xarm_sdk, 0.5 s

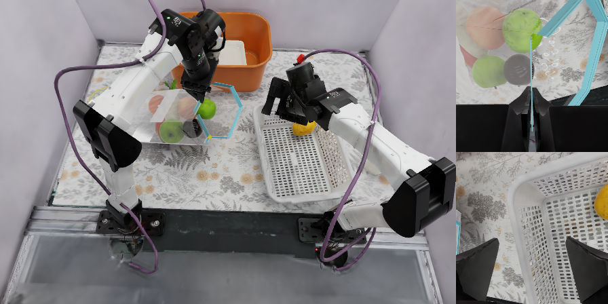R 307 -124 180, 64 21 -74, -4 -95 -31, 81. L 300 98 247, 29 -13 -95, -30 -95 3, 1. Camera -180 20 853, 46 0 -89, 4 -100 2
right.set_servo_cartesian([307.4, -123.8, 180.0, -157.5, -36.5, -16.4])
right.set_gripper_position(754)
left.set_servo_cartesian([300.2, 98.1, 247.2, 177.9, -18.4, -16.7])
left.set_gripper_position(13)

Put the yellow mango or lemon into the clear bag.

right.set_servo_cartesian([310.6, -194.7, 128.1, -174.9, -33.0, -27.9])
right.set_gripper_position(765)
left.set_servo_cartesian([300.3, 98.0, 247.1, 178.0, -18.4, -16.7])
left.set_gripper_position(1)
